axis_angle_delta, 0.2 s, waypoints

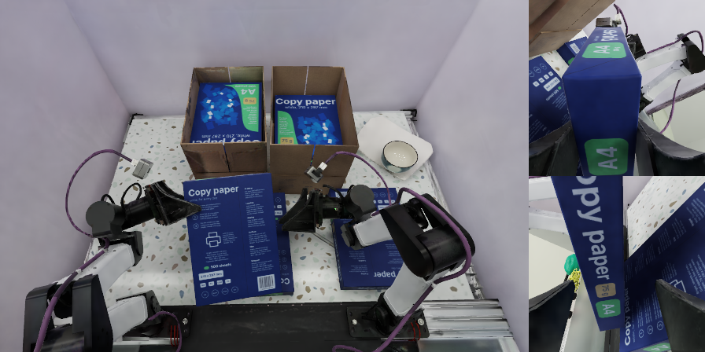R 220 -40 156, -1 100 5, 55 5 -83, 86. L 234 176 227, 40 -92 6, -56 -19 81, 48. Camera -80 -1 851, 54 1 -84, 0 -100 -2

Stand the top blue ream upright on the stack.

right position: -0.2 0.8 0.2; rotation: 0.47 0.09 -0.88 0.8; gripper: 8.7
left position: 0.4 0.1 -0.1; rotation: -0.31 0.30 0.90 1.6; gripper: 1.2
